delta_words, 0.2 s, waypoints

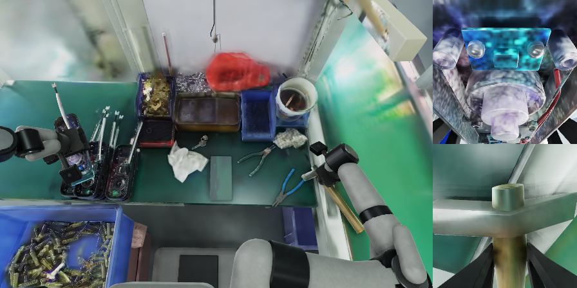R 376 838 289, 1 100 0, 90 -1 44, 30. L -439 686 338, -14 94 32, -91 1 -42, 72. Camera 1108, 0 89 46, 100 0 0

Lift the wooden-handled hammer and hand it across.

R left 1 up 35 ccw 1 close 30 L left 122 down 19 away 7 tipnear 1 ccw 3 close 41
